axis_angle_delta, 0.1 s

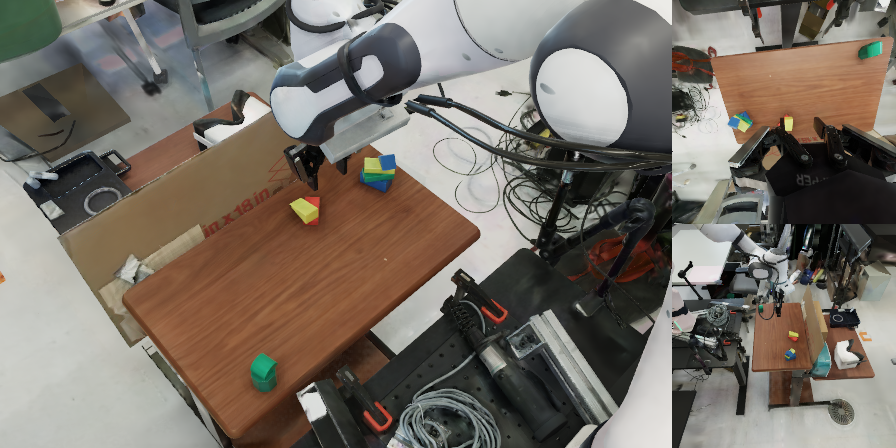R 592 -18 205, -1 0 -100, 4 100 0, 55. Camera 52 404 972, 47 -38 -79, -63 -77 0

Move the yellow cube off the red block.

position: 3.2 -0.5 -3.0; rotation: 0.53 -0.04 0.84 0.6; gripper: 5.6
